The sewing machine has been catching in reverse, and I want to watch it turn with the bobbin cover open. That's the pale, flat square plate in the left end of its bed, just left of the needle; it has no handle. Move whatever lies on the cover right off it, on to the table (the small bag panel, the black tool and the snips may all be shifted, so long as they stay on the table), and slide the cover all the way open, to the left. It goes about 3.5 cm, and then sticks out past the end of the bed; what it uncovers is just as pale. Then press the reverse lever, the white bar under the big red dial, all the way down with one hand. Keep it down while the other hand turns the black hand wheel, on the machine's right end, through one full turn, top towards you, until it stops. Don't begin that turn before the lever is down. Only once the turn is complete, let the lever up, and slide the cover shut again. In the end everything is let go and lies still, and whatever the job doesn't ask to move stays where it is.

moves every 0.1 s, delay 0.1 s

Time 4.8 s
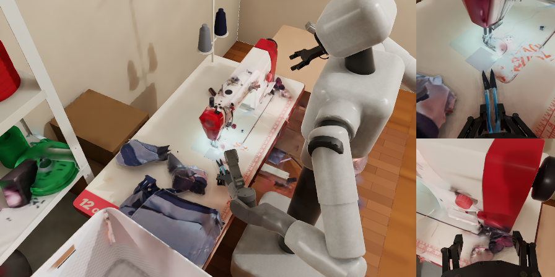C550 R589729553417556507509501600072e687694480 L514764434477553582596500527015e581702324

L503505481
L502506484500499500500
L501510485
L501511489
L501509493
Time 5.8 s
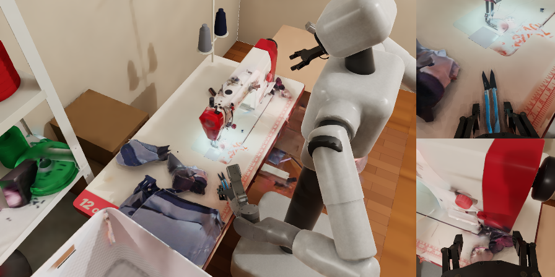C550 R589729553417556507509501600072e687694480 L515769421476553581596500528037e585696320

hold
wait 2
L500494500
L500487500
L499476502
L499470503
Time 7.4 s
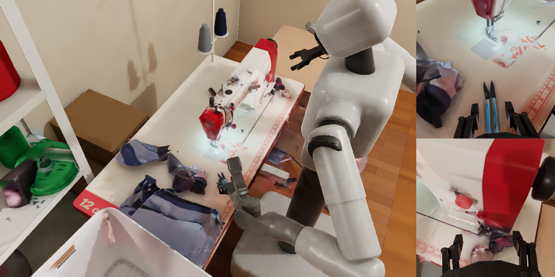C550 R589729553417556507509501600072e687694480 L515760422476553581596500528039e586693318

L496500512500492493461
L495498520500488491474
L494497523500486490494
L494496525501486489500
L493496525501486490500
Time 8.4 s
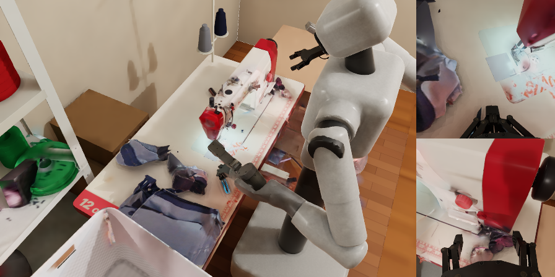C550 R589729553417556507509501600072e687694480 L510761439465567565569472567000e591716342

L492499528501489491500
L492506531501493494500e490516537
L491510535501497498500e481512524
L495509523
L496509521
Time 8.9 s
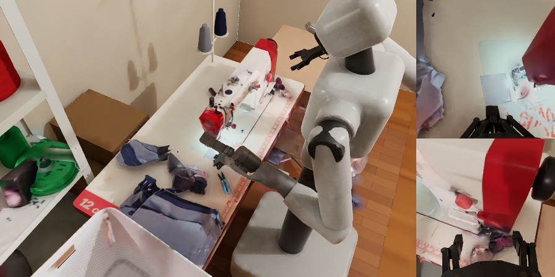C550 R589729553417556507509501600072e687694480 L506764452463571560556465575000e589724361

L494513522
L496514518e483504501
L499512511e484501493
L502513502
L505512500
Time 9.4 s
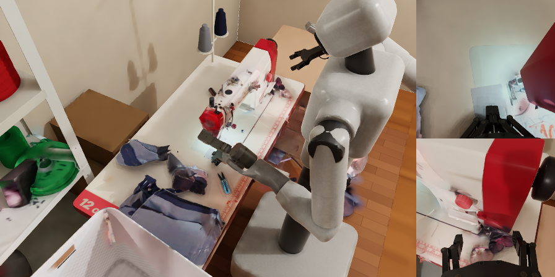C550 R589729553417556507509501600072e687694480 L504769459463571560556465575000e583726363

L506513497
L508515495
L505515491e496498489
L503514488497500498500e494497488
L501514484496500498500
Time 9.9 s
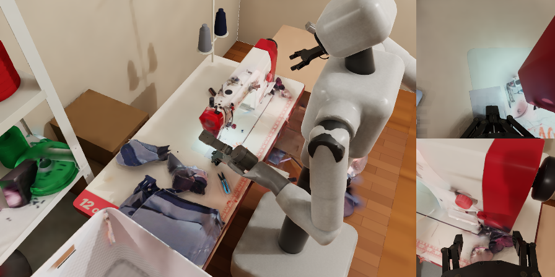C550 R589729553417556507509501600072e687694480 L504769460462567563556463574000e582726360

L499514482496500498500
L498514481496500498500
L498514481496500498500
L498514481496500499500
L498514481495500499500
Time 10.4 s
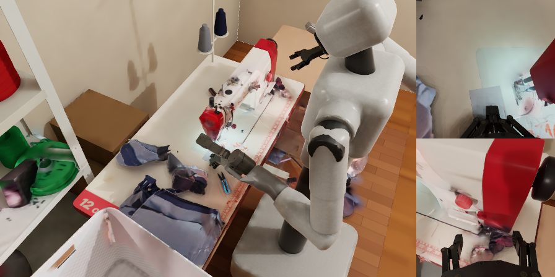C550 R589729553417556507509501600072e687694480 L502769456463567564557462573000e580725356

L498514481495499498500
L498514481496499498500
L496505487496500499500
L494496493495500499500
L499486493496499499500
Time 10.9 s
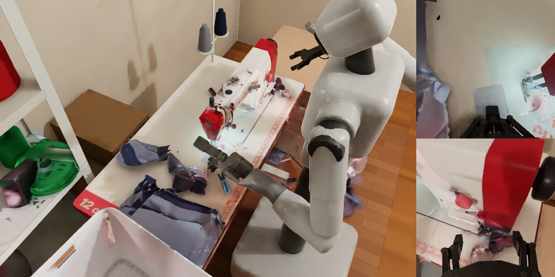C550 R589729553417556507509501600072e687694480 L500769452464569562556463574000e580724353

L506476494
L517470492502506502500e498491476
L523470489502513503500e487483458
L513484490499510503500
L504495496499503501500
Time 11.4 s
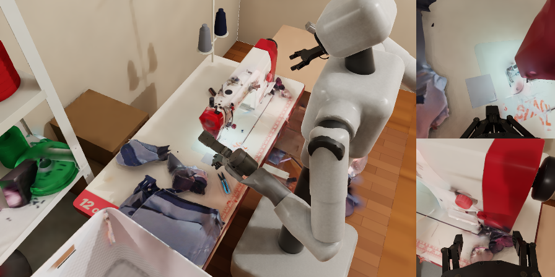C550 R589729553417556507509501600072e687694480 L506758448468569565564465569000e578721347

hold
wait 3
R501500503502499499500e501498504
R504499513509495495500e505491514
R508497525517490489500e509481528
R508492535524486486500e509472540
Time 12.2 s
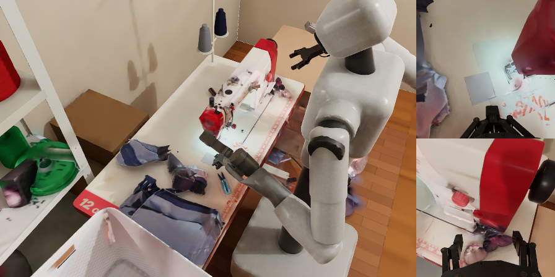C550 R590729554419557507506495600072e687693482 L507758447469570565565465568000e578720345

R503488540529481484500e507465548
R495484539530476483500e501461554
R485481535530472483500e494460557
R477481529528471484500e486461555
R471483521524472486500e481465550
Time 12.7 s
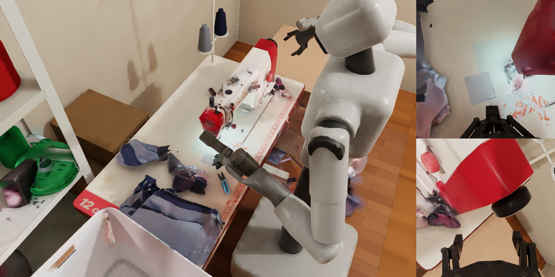C550 R587721574434574513458449575072e688675509 L507758447469570565565465568000e578720345

R470487513520474488500e479471541
R474491507515479491500e481478531
R484495503508488495500e488487518
R494498502503496498500e495495507
hold
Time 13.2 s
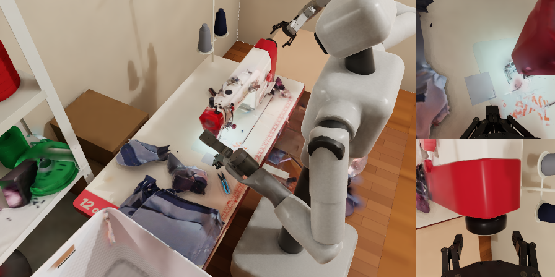C550 R576716579441580512429442540072e680663525 L507758447469570565565465568000e577720344

hold
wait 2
L505499498501505501500
L511499496501510502500
L515499491500515503500
L518499490500518504500e471471461
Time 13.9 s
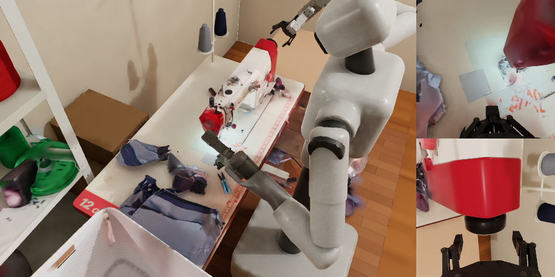C550 R576716579442580512429442539072e680663525 L510757447475568569571465560000e574717339

L521499495500518505500e472472467
L527499501500518505500
L529498512501516506500
L529497519501513507500
L527496522501511506500
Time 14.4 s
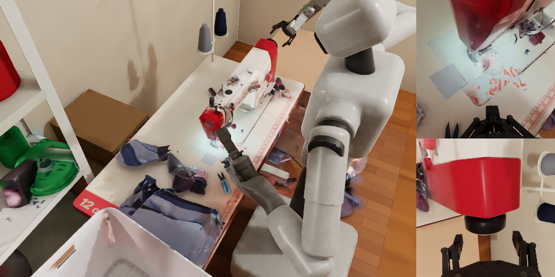C550 R576716579442580512429442539072e680663525 L522756448490566575589472537000e564707328

L527495523502511505500
L527495525502511506500
L529495526502511506500
L518496516502507504500
L516497517502506503500
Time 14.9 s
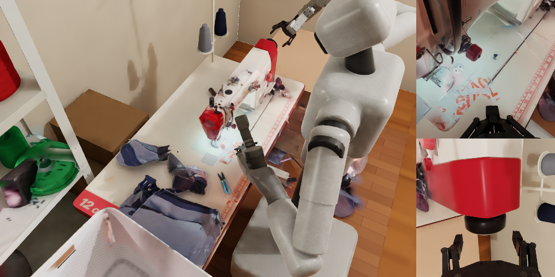C550 R576716579442580512429442539072e680663525 L535754459497563578596481519000e559710332

L519496524502506505500
L525495530502507505500
L516497518501504502500
L513498519501502502500
L514499526501500503500
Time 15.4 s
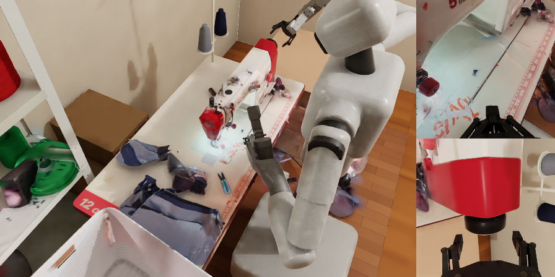C550 R576716579442580512429442539072e680663525 L543752469499561579599487511000e558715339

L520496533502501502500
L513497521
L511497522501500502500
L512498528501499503500
L519496534502500502500
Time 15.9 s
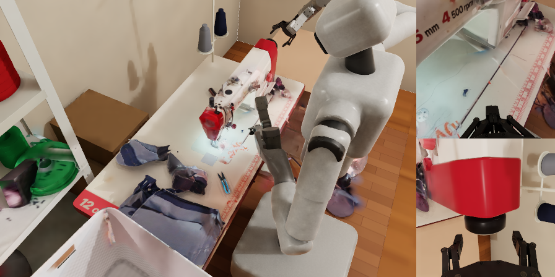C550 R576716579442580512429442539072e680663525 L549751482496559580599491511000e561722351

L512498522
L513498522501501502500
L513499527501500503500
L519497533501500503500
L512498522
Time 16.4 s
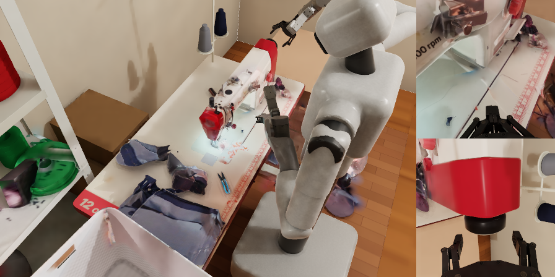C550 R576716579442580512429442539072e680663525 L556749496493557582599495512000e564727364

Re500500500 L506499509e496501509
Re500500500 Le489499501
L506500513501500502500
Re500500500 L506500513e496501512
Re500500500 L506499507e491500507
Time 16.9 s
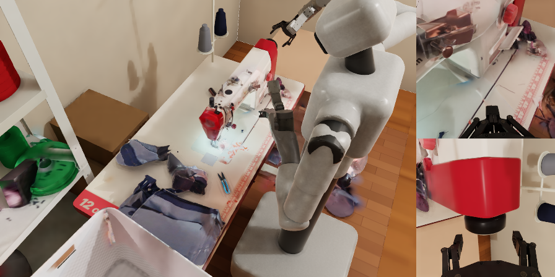C550 R576716579442580512429442539072e680663525 L560748502492556582599496512000e563728370

Re500500500 Le487498502
Re500500500 L499502500e487498501
L505500513
Re500500500 L505500513e496500514
Re500500500 L505499507e491499508
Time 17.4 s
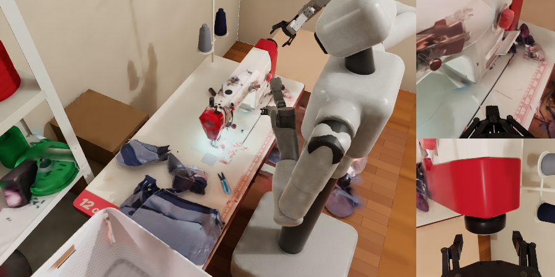C550 R576716579442580512429442539072e680663525 L561748506492556582599497512000e560728374

Re500500500 Le487497502
L506500513501499502500
L506500515
Re500500500 L506499508e493499510
L502500516500499502500
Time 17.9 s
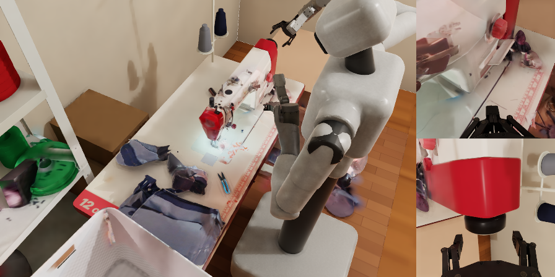C550 R576716579442580512429442539072e680663525 L564747510491555583599498513000e558728380

Re500500500 L502500515e493498516
Re500500500 L503499507e490497508
L502501515501498501500
Re500500500 L501501514e495497514
L506499521501499500500
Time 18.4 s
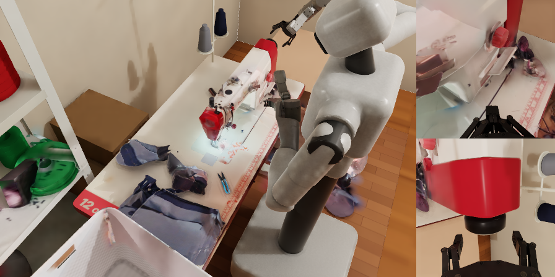C550 R576716579442580512429442539072e680663525 L565747517488554583599499515000e556727386

L502501515
Re500500500 L502500507e494497509
L498503515501497501500
Re500500500 L498503515501497501500e494495515
L500503522501497501500
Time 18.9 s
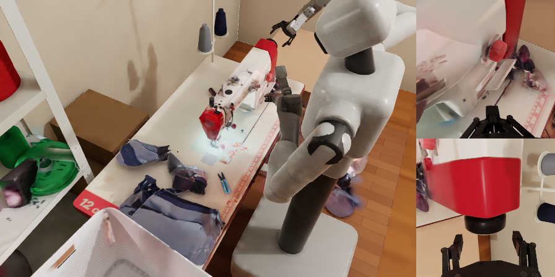C550 R576716579442580512429442539072e680663525 L565747524486552584599500517000e556726393

L497503526502496502500
L499507525502497501500
L499513520500497500500
L498510511
L499510505e490495507
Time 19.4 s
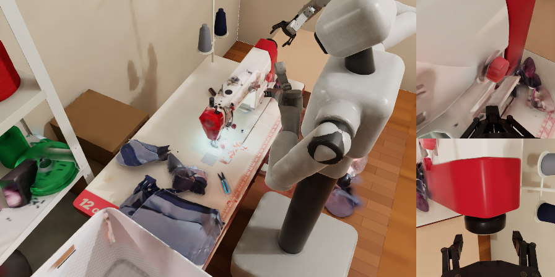C550 R576716579442580512429442539072e680663525 L566750535481550584597500523000e557723403

L498514502e487495504
L496513501
L496515499
L497517499
L497517498
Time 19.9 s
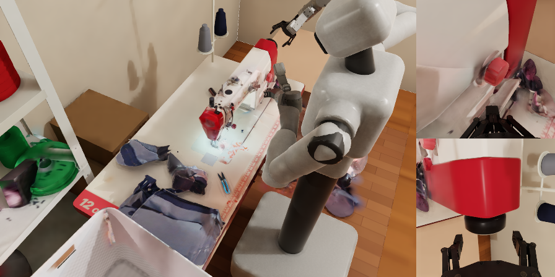C550 R576716579442580512429442539072e680663525 L566752538481549585597499523000e555722405

L498516498
L498512498e491497502
L497512498e490496502
L497513498
L497515497
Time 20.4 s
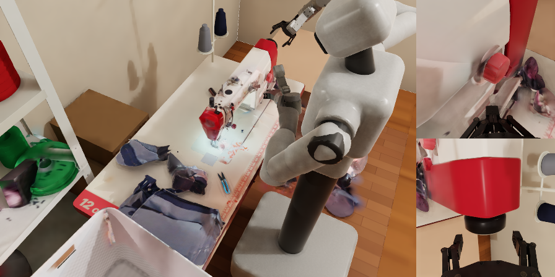C550 R576716579442580512429442539072e680663525 L566756539480548585597499523000e554721406

L497513497
L497511496
L497511495
L498511495
L498511495
L498511495
L498511495
L498511495
L497511495
L497511495
L498511495
L498511495
L498511495
R496504500497500496500 L498511495
R492509501495500491500 L497511495
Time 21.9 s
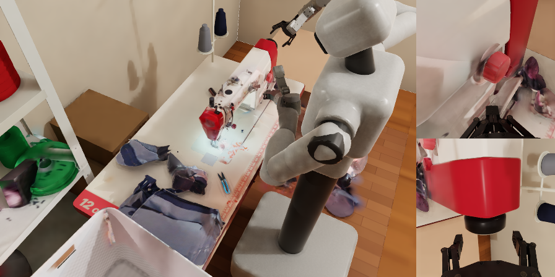C550 R576716580443581512428443540072e679662526 L566756539480548586597499523000e554721407

R489511500494499489500 L498511495
R492508500496499492500 L498511495
R495504501494500489500 L498511495
R496502502491500484500 L498511495
R492502504491500483500 L498511495
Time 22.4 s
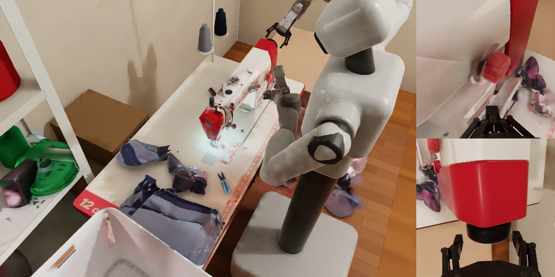C550 R572720580459591502419463545072e668657536 L566756539480548586597499523000e554721407

R492504505491500483500 L497511495
R496507503494500489500 L498511495
R498508502498500496500 L498511495
R502508500 L498511495
R501506499 L498511495
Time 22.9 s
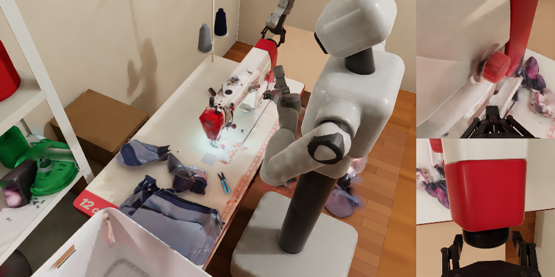C550 R570722581477597493414483547072e653651545 L566756539480548586597499523000e554721407

R501504499500500500492 L497511495
R500502499500500500492 L497511495
R500501499500500500486 L498511495
R500501499500500500492 L498511495
R500501499500500500492 L498511495
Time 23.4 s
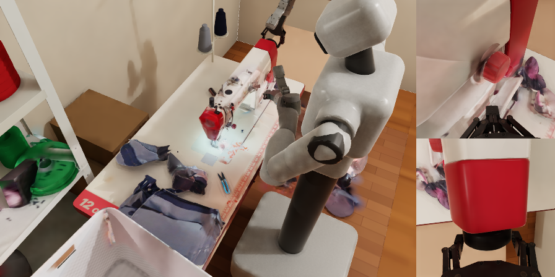C550 R570723581477597493414483547071e653651545 L566756539480548586597499523000e554721407

R501501499501500503492 L498511495
R501501499503500506490 L498511495
R501501498505500509490 L498511495
R501501498506500511490 L498511495
R501501498506500512490 L497511495
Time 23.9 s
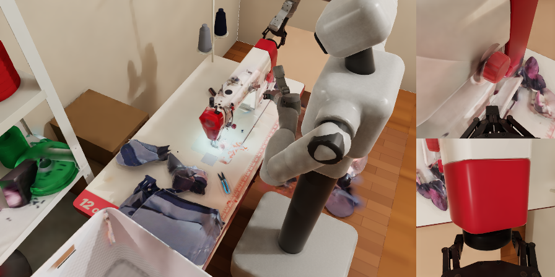C550 R570723581470595497415474546071e658653542 L566756539480548586597499523000e554721407

R501501498506500512490 L497511495
R501502498506500511490 L498511495
R501502498506500511490 L498511495
R501501498506500512490e522517481 L498511495
R501501498506500512490e521519479 L498511495
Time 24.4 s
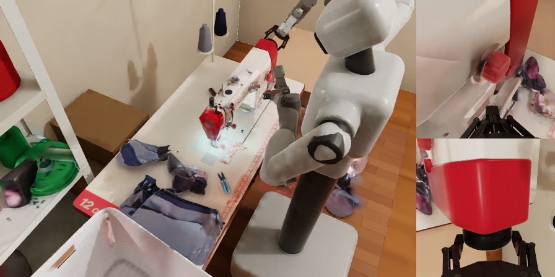C550 R571723581449586509424450542071e672658533 L566756539480548586597499523000e554721407

R501501498506500512490 L498511495
R501502498506500512490 L498511495
R501502498506500512490 L498511495
R501502499506500511490 L498511495
R501502499506500511490 L498511495
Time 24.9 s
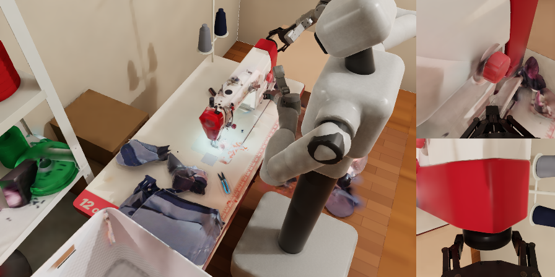C550 R571724580432571517436431535071e681666523 L566756539480548586597499523000e554721407

R501502499506500512490 L498511495
R501502499506500512490 L497511495
R501502498506501511490 L498511495
R501502499506501511490 L498511495
R501502499506500512490 L498511495
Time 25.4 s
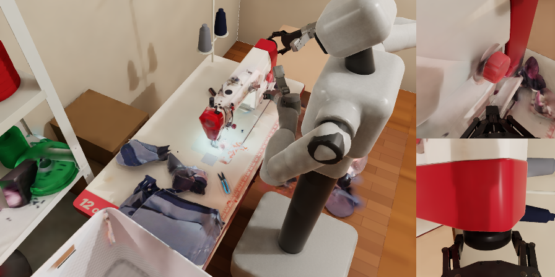C550 R572724580420555524451417527071e686670515 L566756539480548586597499523000e554721407

R501502499506500512490 L498511495
R500502499506500511490 L497511495
R500502499506500511490 L497511495
R500502499506500511490 L498511495
R500502499506500512490 L498511495
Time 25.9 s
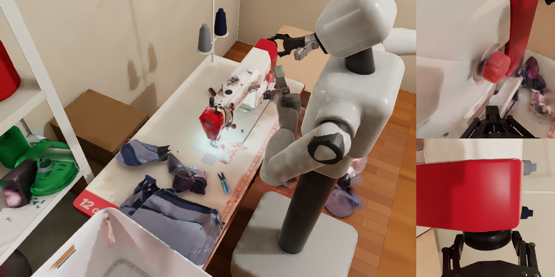C550 R572725580410532530471406515071e687676510 L566756539480548586597499523000e554721407

R500502500506500512490 L498511495
R499502500505500512490 L498511495
R499502500505500512490 L498511495
R499502500506501512490 L498511495
R498502500506501512490 L498511495
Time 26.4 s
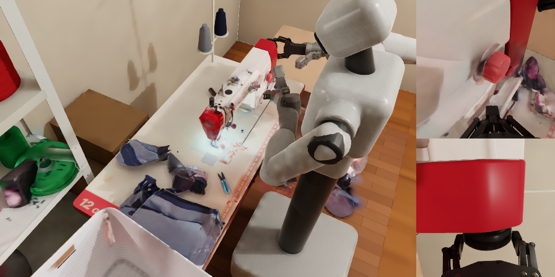C550 R573726580406510532491400504070e685684507 L566756539480548586597499523000e554721407

R498501501505500512490 L498511495
R498501501505500512490 L498511495
R498501501506500512490 L497511495
R498501501506500512490 L497511495
R498501501506500512490 L498511495
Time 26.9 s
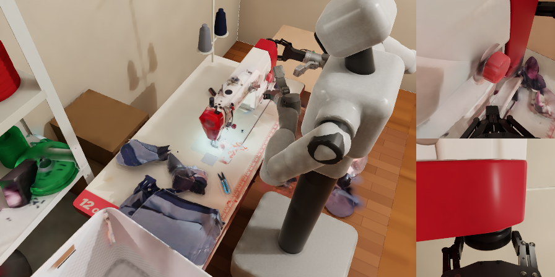C550 R573727580406487531512401493070e679694507 L566756539480548586597499523000e554721407

R498501501506501512490 L498511495
R498500501503501507490 L498511495
R498499501 L498511495
R498499501 L498511495
R498499501 L497511495
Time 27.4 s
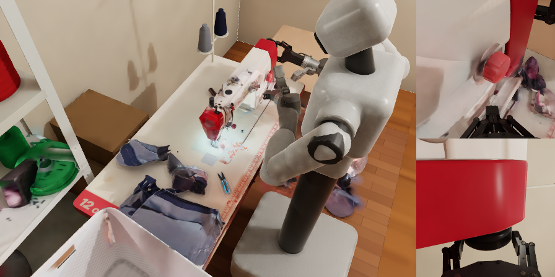C550 R572727580409473530523404486070e674700507 L566756539480548586597499523000e554721407

R498499501 L498511495
R498499500 L498511495
R498499500 L498511495
R498499501 L498511495
R498499501 L498511495
R498499501 L497511495
R498499500 L498511495
R498499500 L498511495
R498499501 L497511495
R502500498499500501514 L498511495
R506502496 L498511495
R509501495496500493500 L498511495
R510499495492500485500 L498511495
R506493495491499483500 L498511495
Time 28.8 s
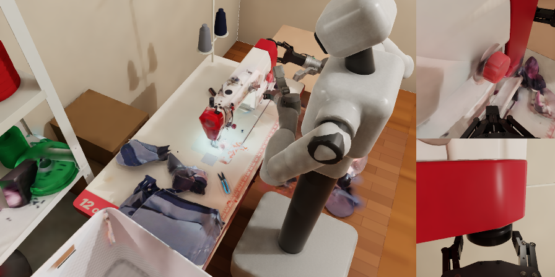C550 R574729579408478532520403489071e676698506 L566756539480548586597499523000e554721407

R502493495490499482500 L497511495
R500492497490499482500 L498511495
R500492497491499482500 L498511495
R500492498491499482500 L498511495
R499492498491499483500 L498511495
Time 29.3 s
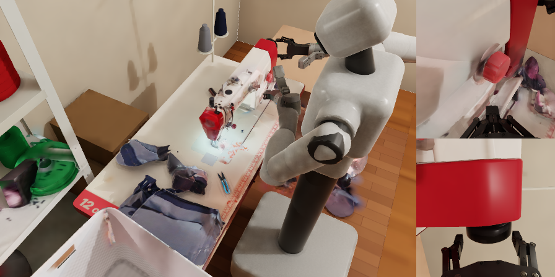C550 R576726578406514532487401508072e688680505 L566756539480548586597499523000e554721407

R498492499491499483500 L498511495
R497492500491499482500 L498511495
R496491500492499482500 L497511495
R496491500492499483500 L497511495
R496492501491500483500e490496520 L498511495
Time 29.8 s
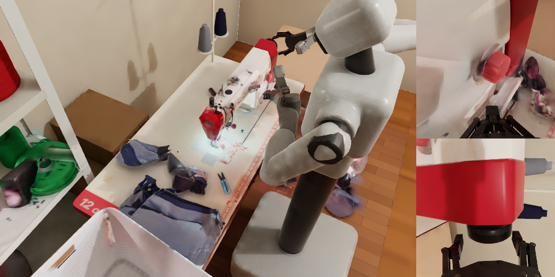C550 R575723578419552525453415526072e688668512 L566756539480548586597499523000e554721407

R495493502491500483500e485498524 L498511495
R491490503491499484500 L498511495
R492493504491499483500 L498511495
R492497505495500489500 L498511495
R492501505498500496500 L497511495
